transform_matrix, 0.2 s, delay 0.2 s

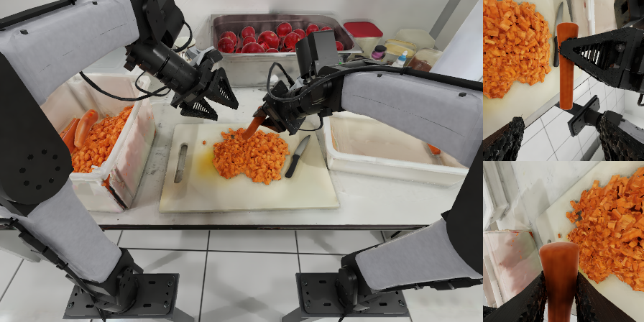R 349 -55 171, 44 56 -70, -33 -63 -71, 26. L 310 31 228, -2 -70 -71, -26 -69 68, 67. Camera -82 -2 562, 61 -1 -79, -1 -100 1
right matrix: 0.839 -0.327 0.436 0.349 -0.537 -0.629 0.562 -0.055 0.091 -0.705 -0.703 0.171; gripper: 0.026
left matrix: 0.965 -0.261 -0.015 0.310 -0.197 -0.685 -0.701 0.031 0.173 0.680 -0.713 0.228; gripper: 0.067

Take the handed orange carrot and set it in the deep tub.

right matrix: 0.802 -0.279 0.528 0.360 -0.576 -0.594 0.561 -0.054 0.158 -0.754 -0.637 0.200; gripper: 0.000
left matrix: 0.968 -0.242 -0.065 0.319 -0.204 -0.614 -0.762 0.003 0.145 0.751 -0.644 0.216; gripper: 0.068
